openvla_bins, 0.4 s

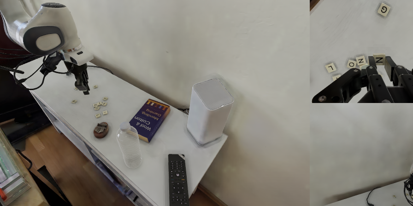R -305 -57 772, 2 71 70, -15 -69 70, 17. Camera 563, -3 -72 -70

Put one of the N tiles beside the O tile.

109 117 147 129 152 152 0
